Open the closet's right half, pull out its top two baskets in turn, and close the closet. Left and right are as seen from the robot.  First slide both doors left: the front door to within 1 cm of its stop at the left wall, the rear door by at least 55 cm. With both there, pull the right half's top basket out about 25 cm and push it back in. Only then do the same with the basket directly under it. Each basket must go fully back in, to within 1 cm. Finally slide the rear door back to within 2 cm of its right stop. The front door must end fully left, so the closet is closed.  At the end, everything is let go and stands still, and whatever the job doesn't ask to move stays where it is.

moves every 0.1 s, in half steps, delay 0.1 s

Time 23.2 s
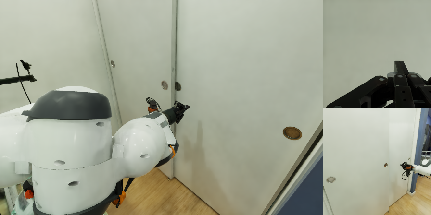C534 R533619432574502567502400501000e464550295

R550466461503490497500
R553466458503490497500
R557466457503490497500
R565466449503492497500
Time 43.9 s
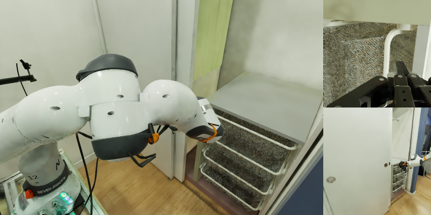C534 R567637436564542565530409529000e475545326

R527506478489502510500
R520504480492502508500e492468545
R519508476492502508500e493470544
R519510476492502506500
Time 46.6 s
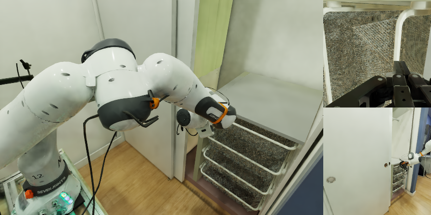C534 R572639432561550561535414536012e474539339

R516504517502500501522
R524506525502500501513e505512543
R535508532502502501505e507520552
R538512537
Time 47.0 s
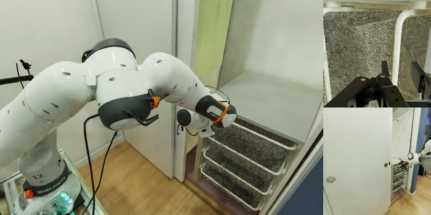C534 R573640433561550561536414536034e474540340

R537510541
R536514534
R536522528
R535530524
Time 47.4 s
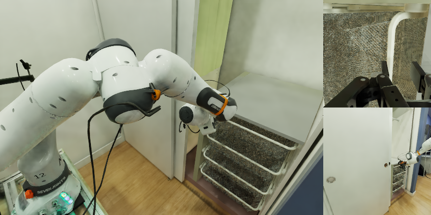C534 R576639438561549562535413535035e474541346

R534536521e515552535
R533538523e515552537
R531538525
R525530523
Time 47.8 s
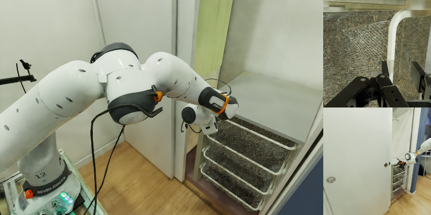C534 R579641440562549562535413535035e475544349

R524530519
R525532515
R524532512
R523534514
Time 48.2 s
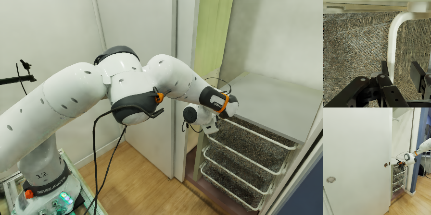C534 R581642442561549562535413535035e476546351

R523534516
R521532516
R519530513
R516526510
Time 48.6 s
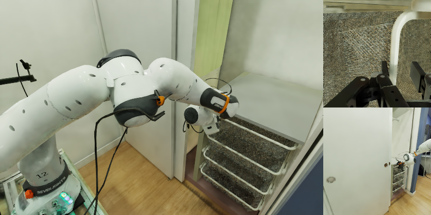C534 R582644443561549562535413535035e477549352

R514524508
R513522506
R513522507
R513516507
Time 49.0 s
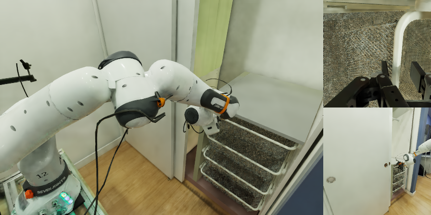C534 R582645443561550561535413535035e477550353

R513508506
R512500501
R508494500
R504492499
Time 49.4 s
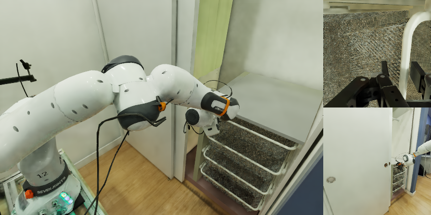C534 R584648444561550561536414535035e478554354

R500492500
R498496499
R498496499
R498496499
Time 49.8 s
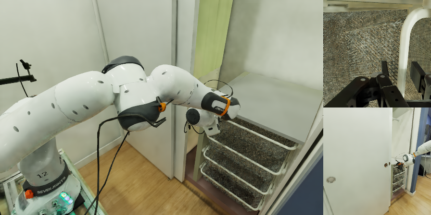C534 R584647444561550561536414535035e478554354

R498496499
R498496499
R498496499
R498496499
R498496499
R498496499
R498496499
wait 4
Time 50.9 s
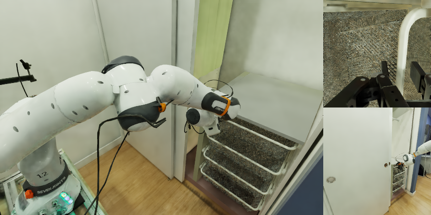C534 R584647444561550561536414535035e478554354

R498500499500498500466
R496502499500498500466
R496504499500500500468
R501500502502502501478
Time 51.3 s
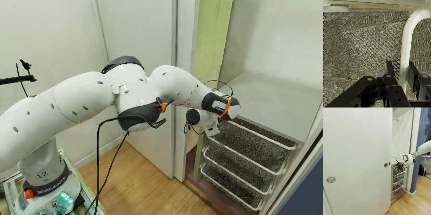C534 R584648443561551561536414536022e478554353

R501500502502502499479
R501502502502502499479
R499504502502502499479
R498504499
R493506494
R488506491
R482508483
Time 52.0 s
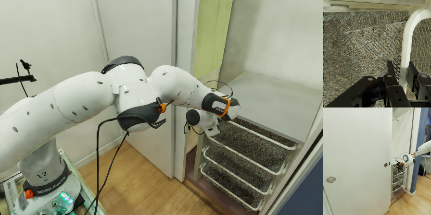C534 R583648443561550561535414536021e478554353

R474510474
R466510466
R457512460
R449512451
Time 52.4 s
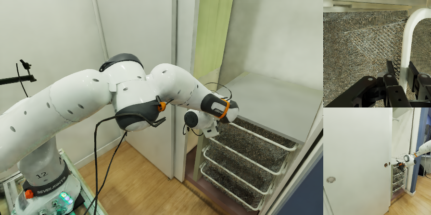C534 R581648441561549562535413535021e477551351

R443512443
R433512434
R426512429
R420512421
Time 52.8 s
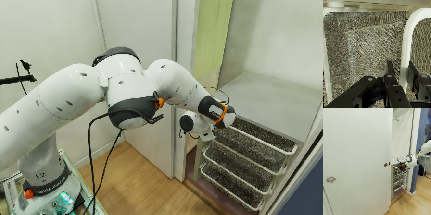C534 R575648435561549562534413534021e475543344

R413512415
R428512429
R426512429
R424512426e465440468
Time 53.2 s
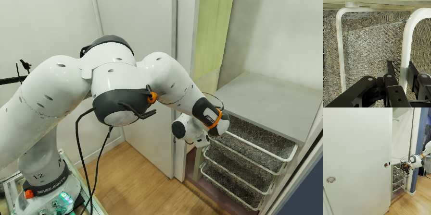C534 R566648426561549562534413534021e472535338

R431512432e468448473
R424512426
R419512423
R424512426
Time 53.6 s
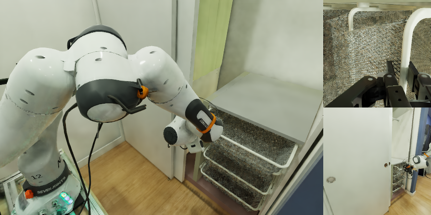C534 R558648418562548562534412534021e468529333

R423512426
R424512428
R436512437
R441512443
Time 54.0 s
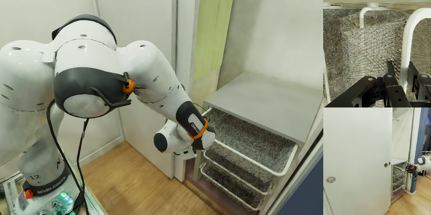C534 R550648410562548562534413534021e464524330

R447510449
R452510454
R460510463
R465510468
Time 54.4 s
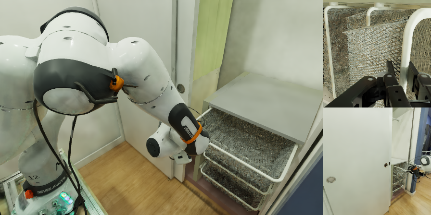C534 R544648404562549561534413535021e461520327

R470510471
R472510474
R472510474
R475510477
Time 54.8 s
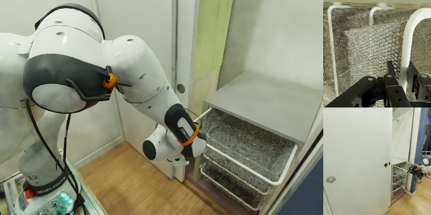C534 R542648402562549561534413535021e459519326

R477510479
R477510479
R480510482
R481510485
